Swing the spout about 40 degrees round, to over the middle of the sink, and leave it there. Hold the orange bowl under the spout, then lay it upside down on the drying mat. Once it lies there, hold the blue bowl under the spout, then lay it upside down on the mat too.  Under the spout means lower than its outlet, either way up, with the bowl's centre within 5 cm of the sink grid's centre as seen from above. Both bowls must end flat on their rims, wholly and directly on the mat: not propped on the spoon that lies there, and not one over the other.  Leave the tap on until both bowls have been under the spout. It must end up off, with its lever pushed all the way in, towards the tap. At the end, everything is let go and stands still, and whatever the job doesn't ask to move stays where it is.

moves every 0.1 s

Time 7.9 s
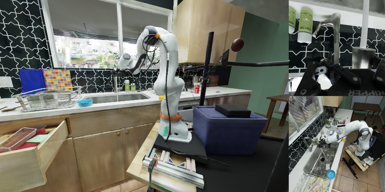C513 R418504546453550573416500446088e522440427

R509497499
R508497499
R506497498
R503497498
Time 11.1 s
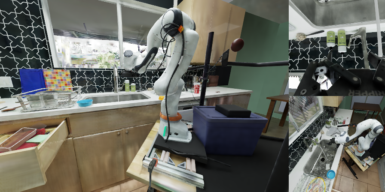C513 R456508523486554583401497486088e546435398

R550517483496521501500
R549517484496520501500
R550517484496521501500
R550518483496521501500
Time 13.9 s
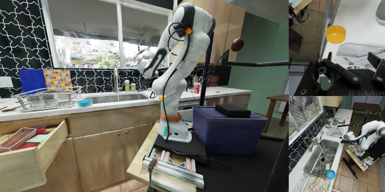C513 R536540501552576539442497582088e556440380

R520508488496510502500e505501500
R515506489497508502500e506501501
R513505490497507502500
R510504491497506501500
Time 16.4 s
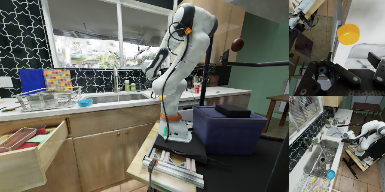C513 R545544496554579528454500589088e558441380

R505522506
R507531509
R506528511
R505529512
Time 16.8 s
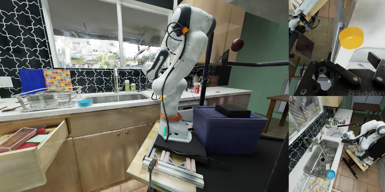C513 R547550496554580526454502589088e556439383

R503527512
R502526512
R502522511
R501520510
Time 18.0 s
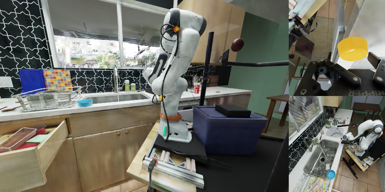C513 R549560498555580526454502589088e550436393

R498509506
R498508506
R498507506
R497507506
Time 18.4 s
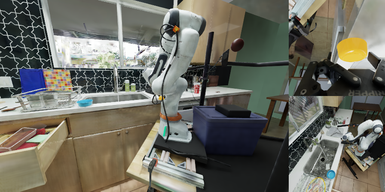C513 R549561499554579527454501589088e550436394

R498506504
R499505502
R499503501
hold
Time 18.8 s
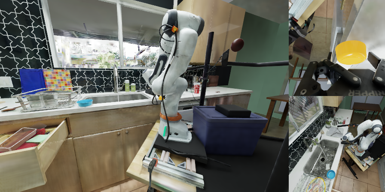C513 R548563500554579528453500588088e549436396

hold
hold
hold
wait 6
R500498500500500500460
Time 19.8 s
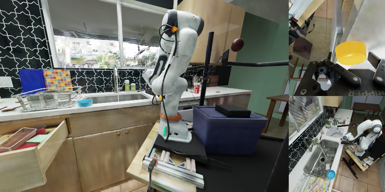C513 R548563500554579528453500588087e549436396

R500498500500500500460
R500498500500500500460
R500498500500500500460
R500499500500500499460
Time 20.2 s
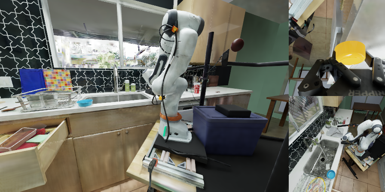C513 R548562500554579529453500588070e549436396

R501499500500500499460
R501500500500500499460
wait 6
R500492499
R500485499
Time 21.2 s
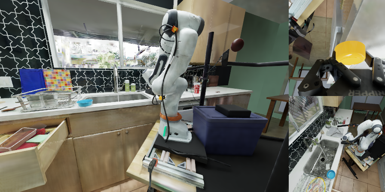C513 R548562500554579529453500588070e549436395

R497471500
R494459501499499501490
R480458503498494502490
R467462504497490502490
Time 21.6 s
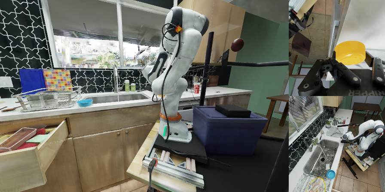C513 R547552502554578531451499587070e552437389

R468475502497491502490
R462486502497489502490
R458494505496487502490
R452497507495485502490
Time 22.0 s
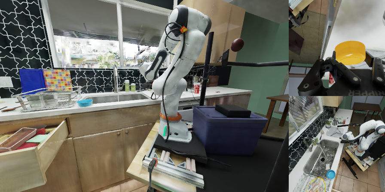C513 R537547504550578537441500580070e554438387

R459499507496488502490
R457501509496488502490
R453503511495487503490
R447504513495485503490
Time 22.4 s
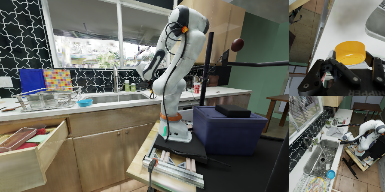C513 R526545506545578543430501572070e554437389

R455504511495488503490
R454504512495487502490
R452504513495486502490
R446504514495485502490
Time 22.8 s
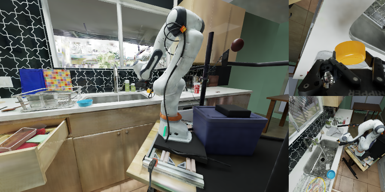C513 R514545509539579548421502562070e551436394

R455504511495488502490
R454504511495487502490
R452504512495486502490
R447504514495484502490
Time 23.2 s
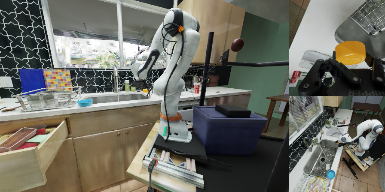C513 R502545512532580551413503550070e548435398

R455504511496488502490
R454504512496488502490
R451504512495486502490
R446503514495484502490
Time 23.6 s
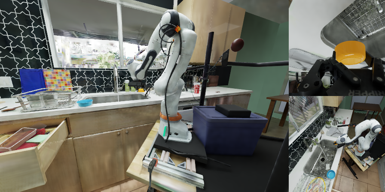C513 R491544515524581554407503538070e544435403

R455504512496488502490
R454504513496488502490
R451504513496486502490
R446503514496484502490
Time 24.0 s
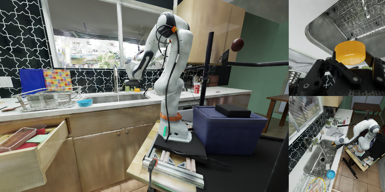C513 R479544518516582555403503525070e540435407

R455503512496487501490
R454504513496487501490
R451504513496486501490
R446503515496485502490
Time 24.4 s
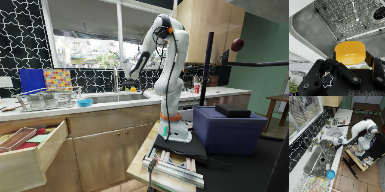C513 R467544521509583555401503511070e535435412

R455503513497488502490
R454503514497487502490
R452503514497486502490
R446502515496484502490
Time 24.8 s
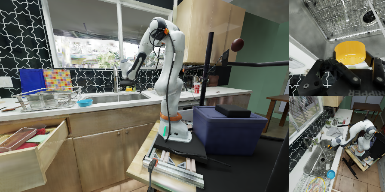C513 R455544524501584555400503497070e530436416

R455502514497487501490
R453503515497487501490
R451503515498486501490
R446502516497484502490
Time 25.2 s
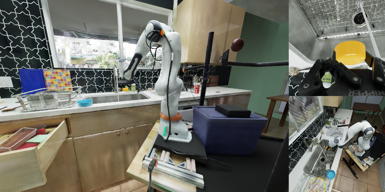C513 R444544527494585553401503484070e524438421

R454502514498487502490
R456502515498488502490
R459502514499489502490
R461501514498489502490
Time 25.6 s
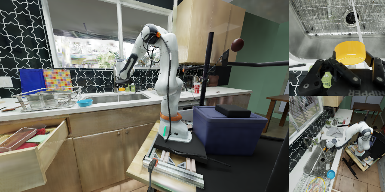C513 R433544529487586550404502472070e519440424

R465501513499490502490
R470501513499492502490
R477501512499494502490
R481501511499495502490
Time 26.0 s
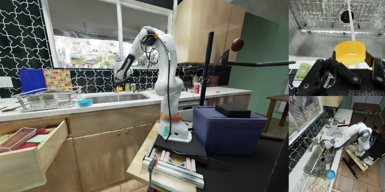C513 R426544530484586548407502464070e515442427

R483501511499496502490
R483501510499496503490
R483501510499496503490
R483501510499496503490
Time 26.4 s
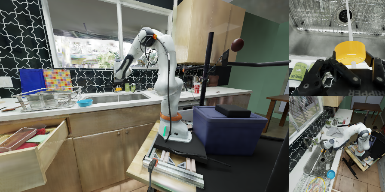C513 R423544531482586547408502461070e514442428

R483500510499496502490
R486500509500497502490
R489500508
R492501507
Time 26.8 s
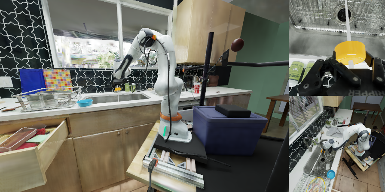C513 R421544532481586547409502459070e513443429

R493501506
R493500506
R494501506
R495501504
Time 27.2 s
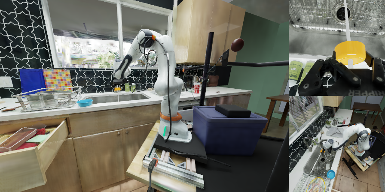C513 R420544533480586547409501458070e512444430

R497501502
hold
hold
hold
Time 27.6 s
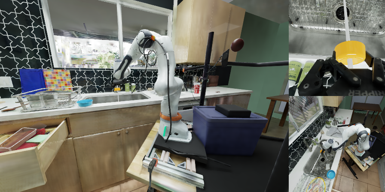C513 R419544534479586546409500458070e512444431

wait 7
R509500505499503500490
R517500510499506500490
R529501517499511500490
R537502522499515500490
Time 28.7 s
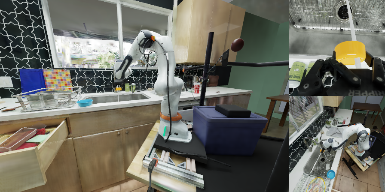C513 R423544537480586547407499463070e512444432

R541503522499517499490
R544504522499517498490
R546504522499518497490
R547503523499518497490
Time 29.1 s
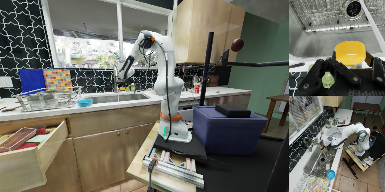C513 R435545545487587548402498478070e514444433

R538502518499515497490
R538501519500515497490
R539501521500516497490
R543501525500518497490
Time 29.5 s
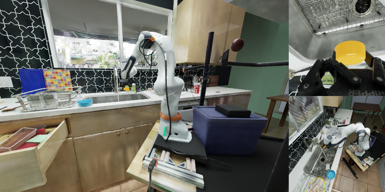C513 R445546550494588548400498492070e515444434

R536500522500515497490
R536501524500515497490
R537502525500516497490
R541503528500518496490
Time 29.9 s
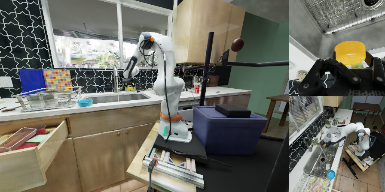C513 R456546557501588547400498506070e516444435

R534503524500515496490
R534503525500515496490
R536503526500517497490
R541503529500518497490
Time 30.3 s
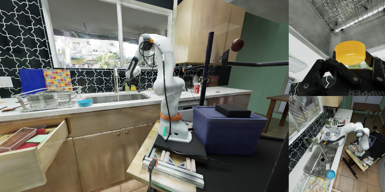C513 R467547563508589546402499520070e516446438

R534503525500515497490
R535503524500516497490
R537504523500517497490
R541503524500519497490
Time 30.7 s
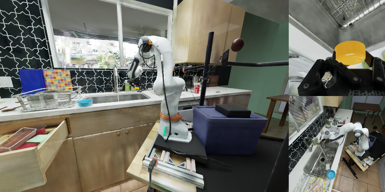C513 R477547570515588544406500533070e515447441

R534503521501515497490
R536502520501516496490
R538503520502517496490
R543502521502518496490
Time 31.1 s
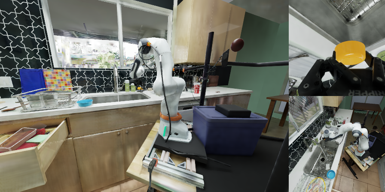C513 R488548575522588542411500546070e515449444

R536501518502515496490
R539501519502515495490
R541500519503517495490
R546500521503518494490
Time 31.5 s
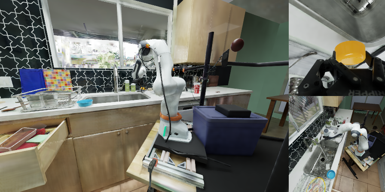C513 R499549579529587540418501558070e515451447

R538500518503515494490
R540500519503515494490
R542500520503516494490
R547499522504518494490e489517517
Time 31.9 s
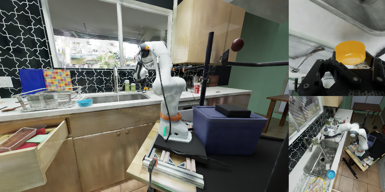C513 R511550584536586537427501568070e515453450

R539499519503515494490e489516515
R539499519503516494490
R537500518503517495490
R541499520503518495490
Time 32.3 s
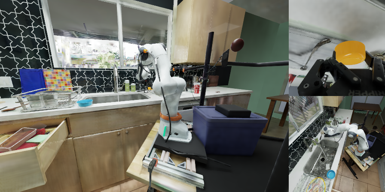C513 R523550588543584534437501578070e514457455

R534499517502515496490
R537500518503516496490
R539500519503517496490
R543501521503519495490
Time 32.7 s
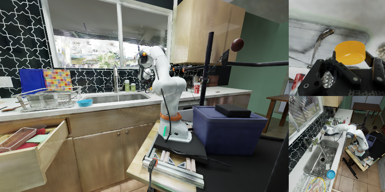C513 R534551593549582529448501585070e514461460

R542504521503518495490
R537507520503516495490
R526507516502512496490
R516511511502509496490
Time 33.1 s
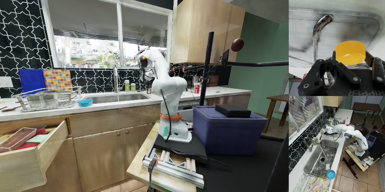C513 R544554597554581524459500591070e514468465

R508512507501507497490
R505510504501505497490
R504508503501504497490
R504506502501504497490
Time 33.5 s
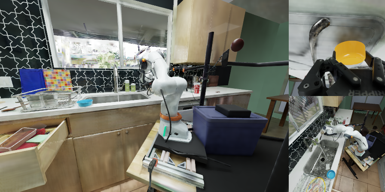C513 R545558598555581523461501592070e514471468

R504505503501504498490
R503505503502503498490
R503503503502503498490
R503504504502503498490
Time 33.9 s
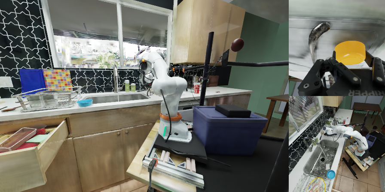C513 R545561597555580522462501592070e514472468

R503505504502503498490
R502503505502502498490
R502501505502502498490
R502499505502502498490
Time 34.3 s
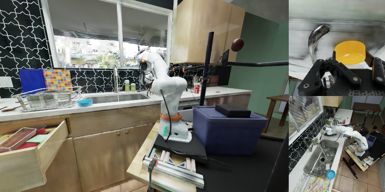C513 R545562597556580521462502592070e513473469

R502499505502502499490
R502499504502502499518
R502499504502502499518
R503499504502502499518
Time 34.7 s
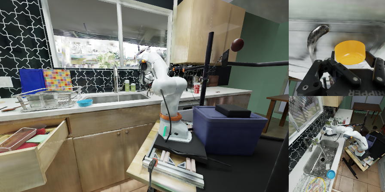C513 R545562598556580522463501593080e513473469

R502499503502501499512
R502499502
hold
hold
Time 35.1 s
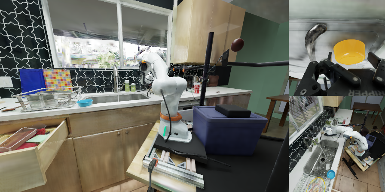C513 R546562598556580522464500593088e513474469

hold
hold
hold
hold
hold
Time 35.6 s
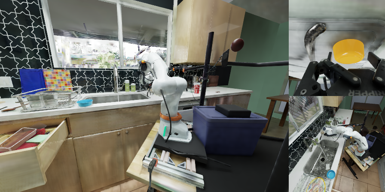C513 R546562599557579523463500593088e513473469

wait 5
R497493497
R494486496
R486473492
R479462487
R473460477500500499500
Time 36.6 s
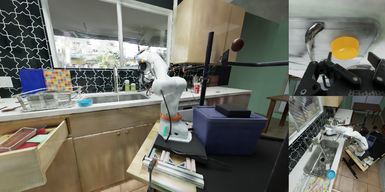C513 R542556599556579525462498593088e511472467

R470463468500500498500
R473472464500501497500
R473482459500500497500
R473488456500500496500
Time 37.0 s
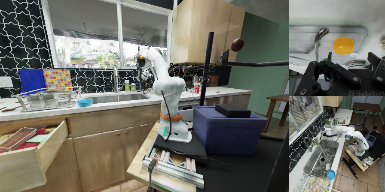C513 R532549593558577528461496592088e508465460

R472491453501500496500
R480493461
R479492460501499497500
R479491460501499497500
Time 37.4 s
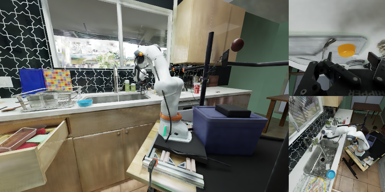C513 R523548584560574530460495591088e505460452

R475491457502498497500
R479491463502499498500
R478491462502499497500
R478491461502499497500
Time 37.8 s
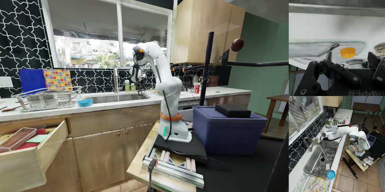C513 R514548575562571534458493590088e503456445

R475490459502499496500
R480490464502499496500
R479489464502499496500
R479489463502499496500
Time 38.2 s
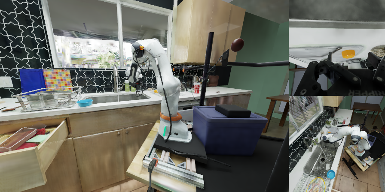C513 R505547567563568538455491589088e502452439

R476488460503499496500
R481488466502499496500
R480488466502499496500
R479488465503499496500
